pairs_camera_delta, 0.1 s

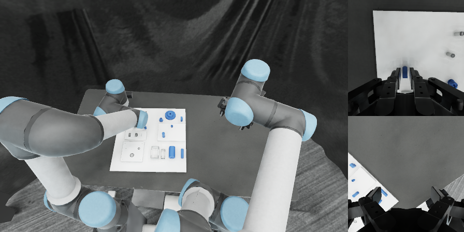R 234 20 844, -1 53 85, 73 59 -36, 85. L -259 23 1158, 1 53 85, 100 -1 0, 17. Camera 1032, 0 -54 -84

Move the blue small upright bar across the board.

R: position x=+0 y=+0 z=+0 | L: position x=+0 y=+5 z=+3 rotation rx=-0.6 ry=-0.5 rz=+0.2
